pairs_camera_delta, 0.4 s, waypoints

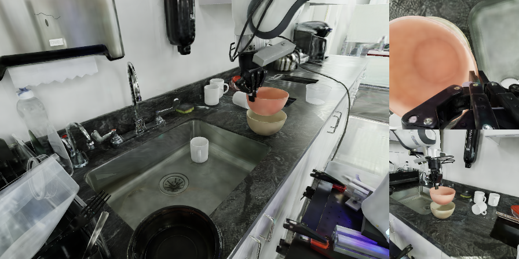R 202 -112 725, 20 81 56, -82 45 -36, 4. Camera 570, -3 -87 -49

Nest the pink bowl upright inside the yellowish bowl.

position x=+13 y=+36 z=+26 rotation rx=+1.3 ry=-0.3 rz=-1.1 grip=-4
